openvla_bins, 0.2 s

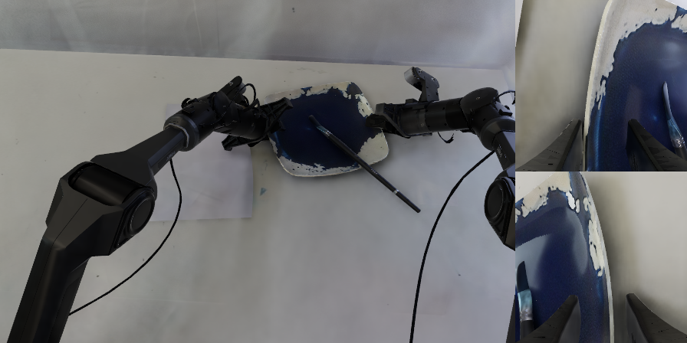R 255 -103 891, -58 1 81, 79 22 57, 31. L 33 -88 878, 52 6 85, 76 -48 -43, 29. Camera 711, 0 -55 -84

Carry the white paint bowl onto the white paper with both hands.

129 128 129 128 128 129 59 127 128 129 128 129 128 60
